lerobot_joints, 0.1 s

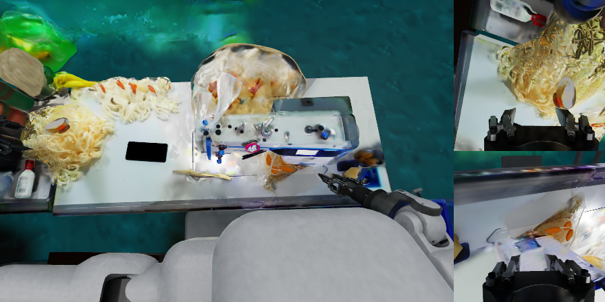R joints -155 42 95 137 -91 31 10, 263 -297 100, 57 40 -72, -11 90 42, 38. L joints 81 17 -35 -60 137 10 -87, 383 611 207, 12 -32 -94, 94 34 0, 64. Camera 106 29 945, 28 -1 -96, -4 -100 0
{"right_j1.pos": -155.0, "right_j2.pos": 42.4, "right_j3.pos": 94.7, "right_j4.pos": 137.3, "right_j5.pos": -91.5, "right_j6.pos": 31.2, "right_j7.pos": 9.5, "right_grip.pos": 44, "left_j1.pos": 81.1, "left_j2.pos": 16.8, "left_j3.pos": -34.5, "left_j4.pos": -59.9, "left_j5.pos": 137.4, "left_j6.pos": 9.7, "left_j7.pos": -87.5, "left_grip.pos": 72}

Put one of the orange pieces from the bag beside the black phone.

{"right_j1.pos": -155.0, "right_j2.pos": 41.2, "right_j3.pos": 93.4, "right_j4.pos": 137.9, "right_j5.pos": -95.4, "right_j6.pos": 29.3, "right_j7.pos": 10.2, "right_grip.pos": 42, "left_j1.pos": 77.2, "left_j2.pos": 18.2, "left_j3.pos": -28.9, "left_j4.pos": -61.1, "left_j5.pos": 135.4, "left_j6.pos": 10.2, "left_j7.pos": -86.7, "left_grip.pos": 73}
